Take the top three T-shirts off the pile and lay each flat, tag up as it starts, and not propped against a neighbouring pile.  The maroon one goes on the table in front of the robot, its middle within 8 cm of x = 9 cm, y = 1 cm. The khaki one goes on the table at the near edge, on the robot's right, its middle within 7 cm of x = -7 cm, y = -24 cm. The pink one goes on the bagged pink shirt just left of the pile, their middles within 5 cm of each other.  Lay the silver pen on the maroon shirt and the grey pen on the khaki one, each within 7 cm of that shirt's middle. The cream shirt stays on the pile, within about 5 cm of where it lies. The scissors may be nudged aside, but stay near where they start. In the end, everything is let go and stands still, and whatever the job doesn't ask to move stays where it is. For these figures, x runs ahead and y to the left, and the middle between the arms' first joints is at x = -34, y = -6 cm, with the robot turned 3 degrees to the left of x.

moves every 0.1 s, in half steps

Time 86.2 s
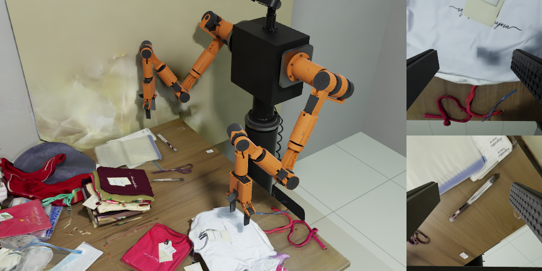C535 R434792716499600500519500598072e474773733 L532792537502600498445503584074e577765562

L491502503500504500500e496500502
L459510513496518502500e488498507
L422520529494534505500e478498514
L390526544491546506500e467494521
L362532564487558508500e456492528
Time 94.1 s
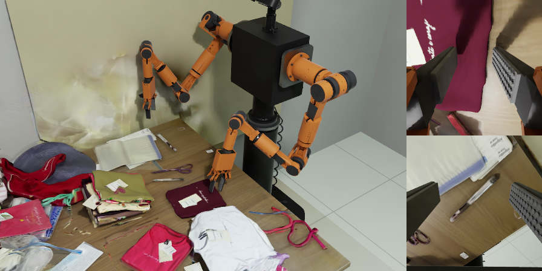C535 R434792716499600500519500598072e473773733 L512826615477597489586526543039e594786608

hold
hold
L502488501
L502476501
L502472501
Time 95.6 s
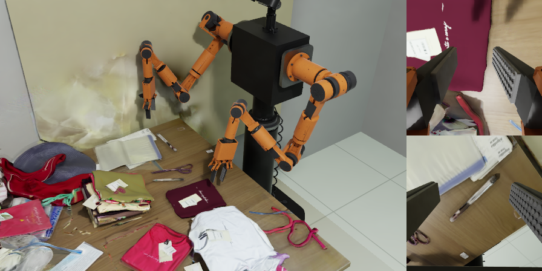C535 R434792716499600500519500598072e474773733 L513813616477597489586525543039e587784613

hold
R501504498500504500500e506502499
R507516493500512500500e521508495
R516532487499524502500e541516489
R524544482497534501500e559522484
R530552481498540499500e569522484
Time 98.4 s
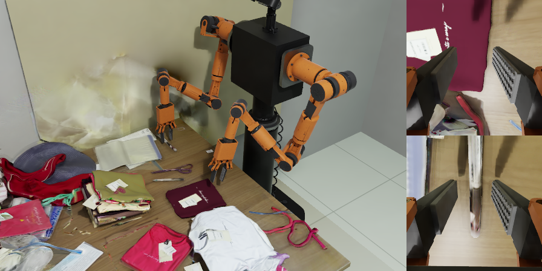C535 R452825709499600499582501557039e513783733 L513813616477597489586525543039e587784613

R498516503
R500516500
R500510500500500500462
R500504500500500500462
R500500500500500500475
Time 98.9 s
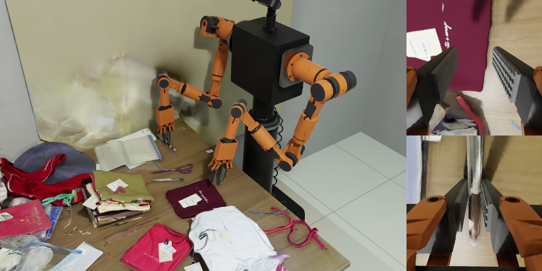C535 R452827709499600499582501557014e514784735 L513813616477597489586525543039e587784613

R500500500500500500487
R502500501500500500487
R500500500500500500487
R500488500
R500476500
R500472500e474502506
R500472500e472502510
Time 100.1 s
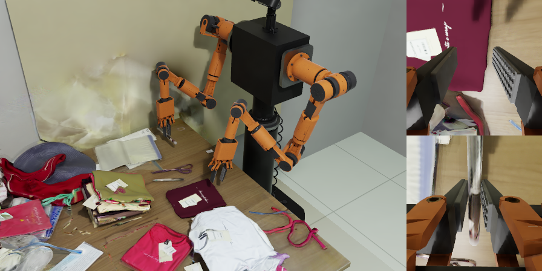C535 R453816709500600499582501557014e506783735 L513813616477597489586525543039e587784613

R498496499
Re493502507
Re493502507
hold
hold
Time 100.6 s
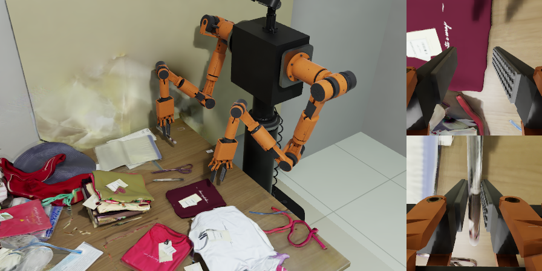C535 R452815709499600499582501557014e502782735 L513813616477597489586525543039e587784613

hold
R468482507e463492490
R403436518502500501490e392468467
R361394524e341440452
R388402516e369440462
R451452505e441470484
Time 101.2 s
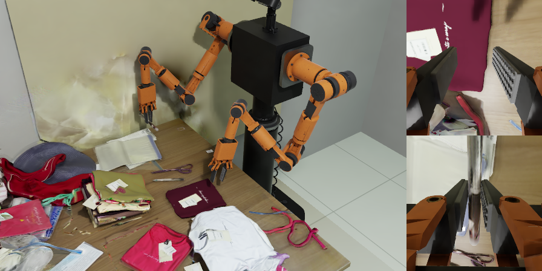C535 R430798713499600500582501557014e480774728 L513813616477597489586525543039e587784613

R490490500
hold
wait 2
L488498499e494498498
L452498496495500507500e477492491
L408496493492502512500e458484484
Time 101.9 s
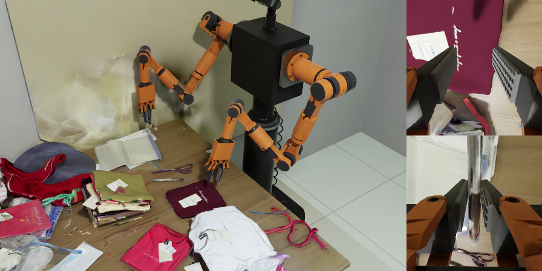C535 R430798713499600500582501557014e479773728 L509813615476596488586527543039e585783612

L374492489490504515500e438474477
L346486487489504519500e424464473
L334482484491506520500e418454471
L333478483492506519500e415448471
L341474481493504517500e418442475
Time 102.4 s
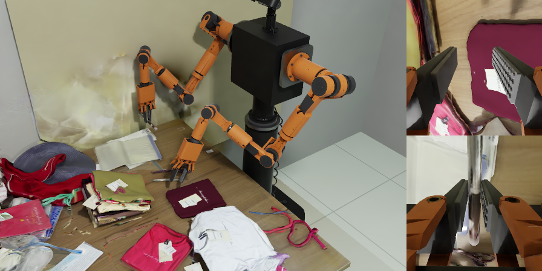C535 R430798713499600500582501557014e479773728 L466809612459589480582546535039e564772605

L358474481493502517500e427444479
L383476481495502514500e442450482
L415480486498502511500e457460488
L448484491500500507500e474474492
L481494496e489490498
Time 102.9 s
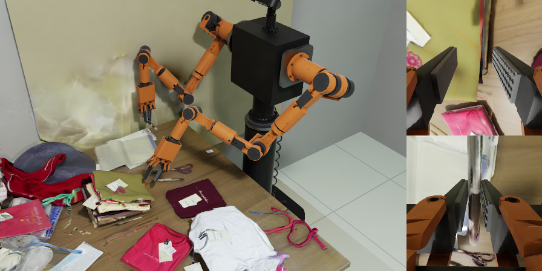C535 R430798713499600500582501557014e479773728 L442805608450584479577554533039e552761601

L496498499
hold
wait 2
L495510497
L490518493
L488522492
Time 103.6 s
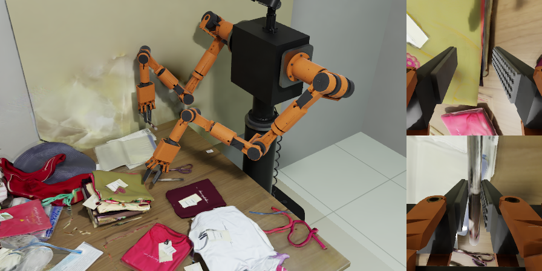C535 R430798713499600500582501557014e479773728 L441806607450584479577554533039e552761601

L490520493500502500500e492490476
L493512495e492488473
L493510493
L492514494
L493512495
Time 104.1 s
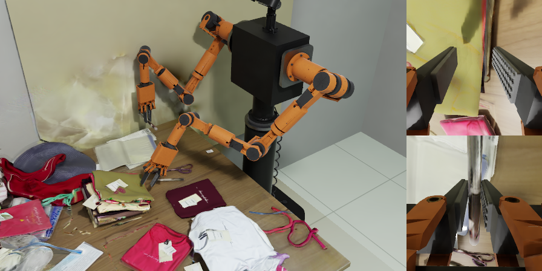C535 R430798713499600500582501557014e479773728 L439810607449584480577555532039e551759598

L495508497
L494510498
L494510498
L497504498500500500461e494492491
L500500500500500500461e495494489
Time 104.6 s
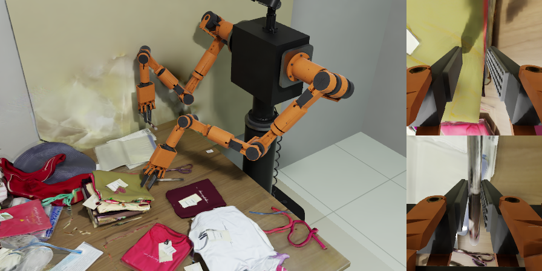C535 R430798713499600500582501557014e479773728 L437812606450584480577554533026e550759597

L500498500500500500473
L500500500500500500477
L500500500500500500477
L500500500498500499477
L500488500
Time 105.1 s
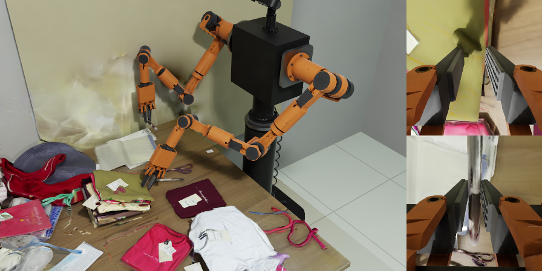C535 R430798713499600500582501557014e479773728 L438812606450584479578554532024e550758596

L500476500
L498472499
L498474499
L500484500
hold
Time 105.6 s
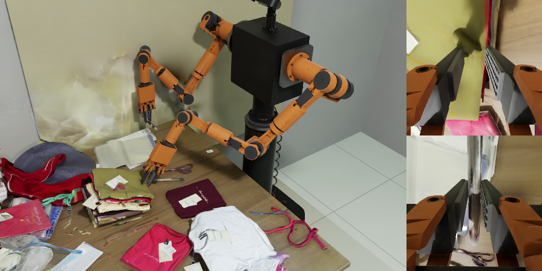C535 R430798713499600500582501557014e479773728 L438807605450584479578554532024e549757596

hold
hold
hold
L495494497502504504490e505504489
L482478490504514512490e516510465
L471450483503526524490e533518438
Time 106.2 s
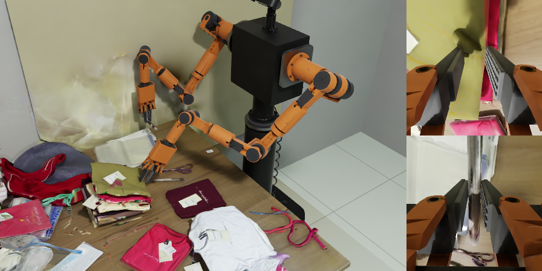C535 R430798713499600500582501557014e479773728 L435803605443581485576559527024e551758590

L472424474502534533490e549520414
L481390475501540542490e563518397
L497366479497542547490e571512391
L515354488495542547490e574504395
L531360497492536543490e569498409
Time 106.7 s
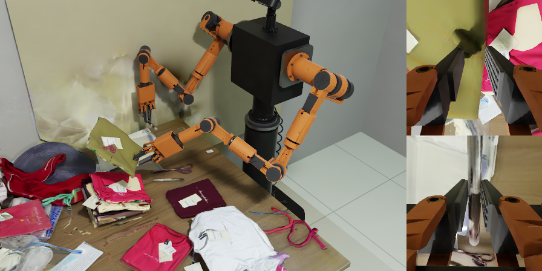C535 R430798713499600500582501557014e479773728 L432774601417555508555583502024e566762567

L537384503494528534490e554494431
L527430504495518521490e534494458
L511478498498506506490e513498485
L503496499
hold
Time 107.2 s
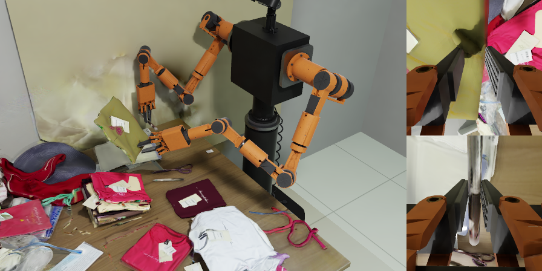C535 R430798713499600500582501557014e479773728 L437758601411541518540591492024e574761557

hold
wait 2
L507508512498504499490e505506503
L523530547497514498490e513516509
L548558596498526496490e528530516
L575578636499538494490e541540525
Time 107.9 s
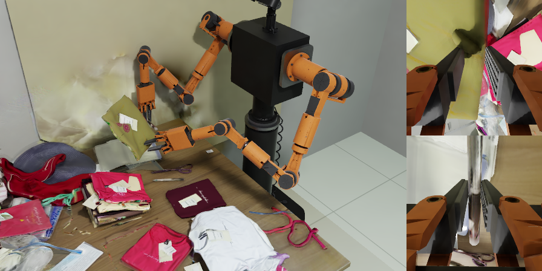C535 R430798713499600500582501557014e479773728 L444765616415543530540590484024e578765561

L600580662499546494490e549546531
L620572676501550498490e556548535
L633556675506550502490e562548537
L640538671511548505490e565546539
L636518653513542506490e561538539
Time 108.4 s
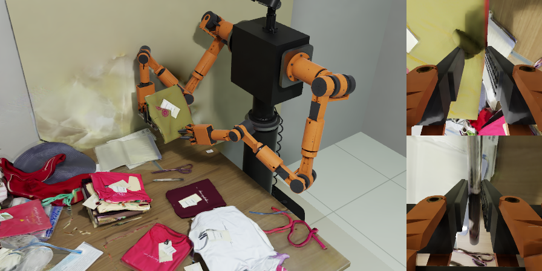C535 R430798713499600500582501557014e479773728 L477780661436539566526592471023e592777570

L615504622513534506490e548528533
L590494592511526505490e538522526
L554496552508514503490e523512516
L523498520503504502490e511504505
L504498505
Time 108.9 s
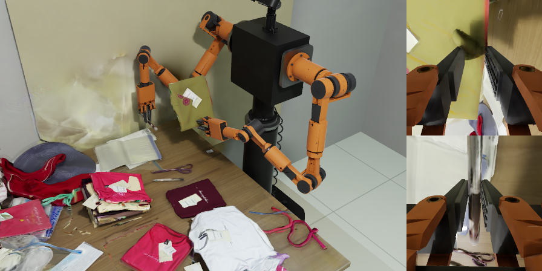C535 R430798713499600500582501557014e479773728 L494779678446532578518595473023e600781574

L500500500
hold
hold
L506548487490500490490e502498497
L529652454465500476490e514500493
